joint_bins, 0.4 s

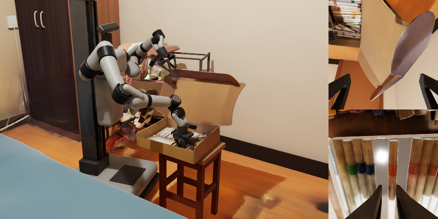R joints -44 28 -64 -92 -4 65 -52, 444 -99 22, -1 3 -100, 95 -30 -2, 18. L joints 51 83 117 -136 26 -67 -92, 279 236 358, 57 -3 -82, 4 100 -1, 89. Camera 894 -1666 829, -31 89 -34, 94 33 0

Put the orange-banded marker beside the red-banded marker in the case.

128 128 128 128 128 128 128 54 128 128 128 128 128 128 128 253
